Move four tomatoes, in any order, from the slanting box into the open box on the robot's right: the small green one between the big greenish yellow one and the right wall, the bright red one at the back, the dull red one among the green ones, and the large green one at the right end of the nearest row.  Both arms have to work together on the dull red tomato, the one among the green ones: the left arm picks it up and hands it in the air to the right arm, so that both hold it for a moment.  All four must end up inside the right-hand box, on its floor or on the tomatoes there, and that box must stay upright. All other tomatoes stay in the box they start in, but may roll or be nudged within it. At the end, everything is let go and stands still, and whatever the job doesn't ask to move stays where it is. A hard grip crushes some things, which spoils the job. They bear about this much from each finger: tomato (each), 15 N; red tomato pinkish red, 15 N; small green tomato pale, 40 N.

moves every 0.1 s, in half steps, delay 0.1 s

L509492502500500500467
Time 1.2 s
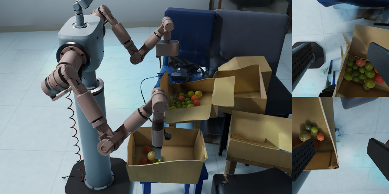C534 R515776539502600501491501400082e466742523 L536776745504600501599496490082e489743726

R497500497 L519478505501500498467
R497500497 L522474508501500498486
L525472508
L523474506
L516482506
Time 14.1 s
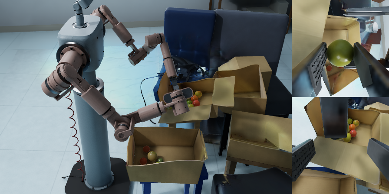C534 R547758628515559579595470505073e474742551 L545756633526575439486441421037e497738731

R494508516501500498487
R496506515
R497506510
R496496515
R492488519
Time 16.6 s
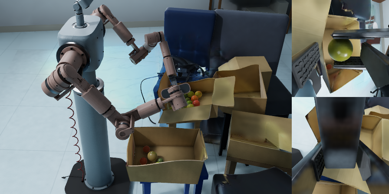C534 R544756636515559580595470505037e474743555 L544754635526575439487440421061e499736733

L496482517
L495486512
L499494504
Le505494509
Le505494509
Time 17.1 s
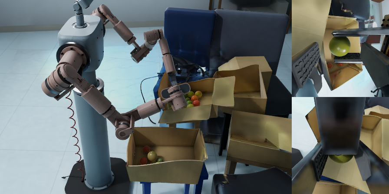C534 R544756636515559580595470505037e474743555 L543751637526575439486441421061e501734736

hold
hold
hold
R512534482495506506500e498502493
R538622435482524519500e487514479
R550722370465544530500e472528462
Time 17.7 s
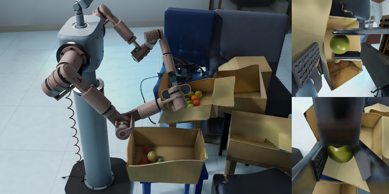C534 R547761634516561577596472502037e473743554 L544751637526575439486441421061e501734737

R532792306451552537500e461536447
R507684371468530523500e475522467
R482672361467526522500e474520468
R468694328460532524500e470522465
R457662348465524520500e471520466
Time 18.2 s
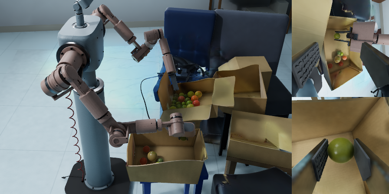C534 R552816595520587545596492473037e467749545 L544751637526575440486441421061e501734737

R477566437486508507500e487508484
R496512486
hold
hold
hold
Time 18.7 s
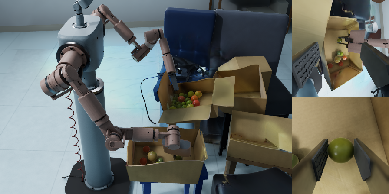C534 R546831582517593534595495468037e464751542 L544751637526575440486441421061e501734737

hold
R500506503
R503512505
R505516507
R504516508
R504514508
R502514507
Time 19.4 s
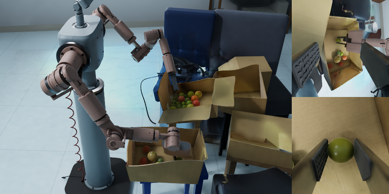C534 R547835583517593534594495468037e464751543 L544751637526575440486441421061e501734737

R502508504499500502528
R502502501499500502528
R502498501500500500511
hold
hold
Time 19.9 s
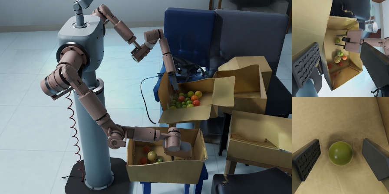C534 R547836583516593534594495468064e465750544 L544751637526575440486441421061e501734737

hold
R498488496
R496478492
R496478492
R496476489
R495474488
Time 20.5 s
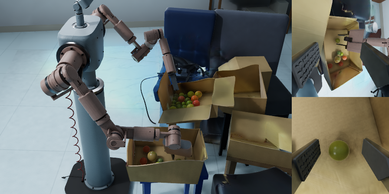C534 R548831582517593534594495468065e465750542 L544751637526575440486441421061e501734737

R495478488
R498488493
hold
hold
hold
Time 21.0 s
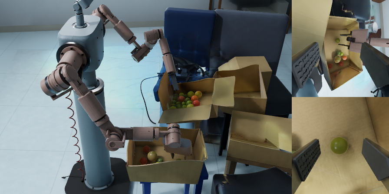C534 R547828581517593534594495468065e464751540 L544751637526575440486441421061e501734737

L511512506504498498500e500500503
L537544525513494500500e502498504
L569584552524488499500e504494508
L593616582534482500500e507492511
L602632612540480502500e508488512
L601634635544480503500e510486513
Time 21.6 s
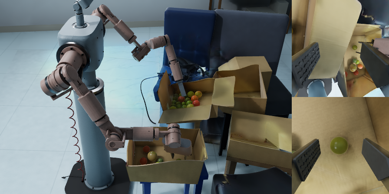C534 R547828581517593534594495468065e464751540 L558770650531585458494457410061e502732738

L591624650546480501500e510486510
L572604645540482502500e508488509
L552576623532488503500e505490509
L530544579520492501500e503494505
L512516533508496499500e502496501
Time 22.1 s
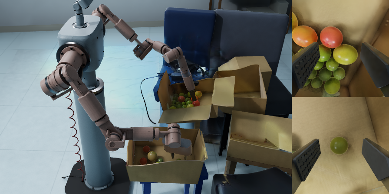C534 R547828581517593534594495468065e464751540 L577797684533594493508490401061e504730741

L502502507
hold
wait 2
L504512498
L508524496503500500500
L504516498
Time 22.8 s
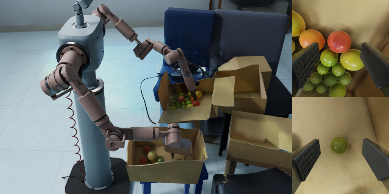C534 R547828581517593534594495468065e464751540 L579799686533594496509493401061e504730741

L504516495e488516483
L508522496501502498500e487518481
L504516495
L504518498
L507524498
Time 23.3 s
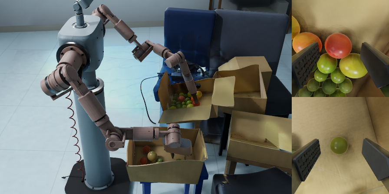C534 R547828581517593534594495468065e464751540 L581803685534594497508494401061e503731737

L504516498
L507516498
L510522498
L506516499
L503512500
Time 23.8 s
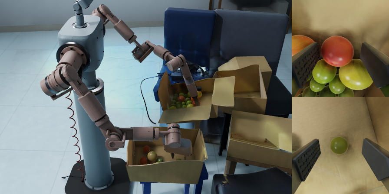C534 R547828581517593534594495468065e464751540 L583808685535594497508494400061e503731735

L504514498
L506516499
L507516498
L504510498500500500489
L500504500500500500489
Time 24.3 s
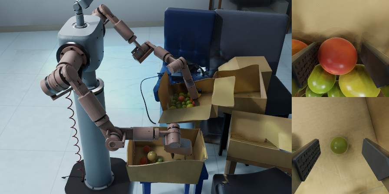C534 R547828581517593534594495468065e464751540 L584812685534594497508494400058e503731734

L500500500500500500495
hold
hold
hold
L498498499
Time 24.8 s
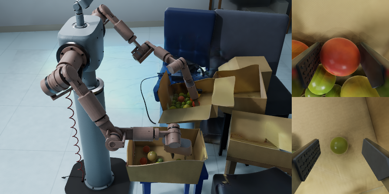C534 R547828581517593534594495468065e464751540 L584812685534594497508494400053e503731733

L497496500
L494486501
L492478501
L492476501
L492476501
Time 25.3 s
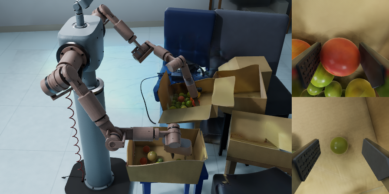C534 R547828581517593534594495468065e464751540 L583808684535594497507494400053e503731735

L490474502
L490478502
L492478501493504499500
L492474501486506499500
L492478504484506500500
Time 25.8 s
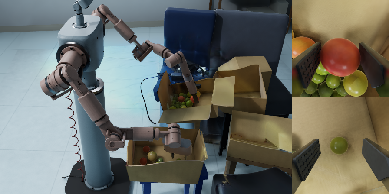C534 R547828581517593534594495468065e464751540 L581802684536593493505490401053e503732739

L495490503492502501500
L499498504e494508501
hold
hold
hold
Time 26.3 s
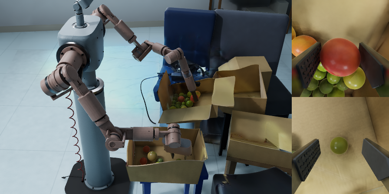C534 R547828581517593534594495468065e464751540 L580800685535593487504485401053e501735743

hold
L492490481497502500500e498502496
L473464432486506499500e496504486
L450426376473510498500e493508476
L423392338462516499500e491508467
L401366328456518500500e489510460
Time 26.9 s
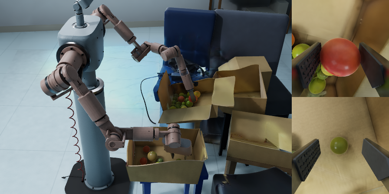C534 R547828581517593534594495468065e464751540 L573789667535590473499472404053e500736740

L387356342457518501500e487510459
L389364370463520501500e488508461
L406386407469516500500e489506470
L441430449482510500500e493506484
L475472480492504501500e496502492
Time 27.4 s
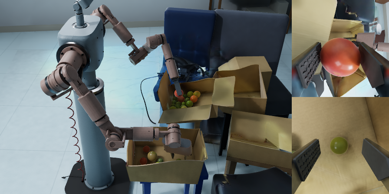C534 R547828581517593534594495468065e464751540 L547757634528576441486443419053e498737731

L495494496
hold
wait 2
R508474528507496495500e503498505
R525400593523482488500e516490516
R534312660542466477500e533478529
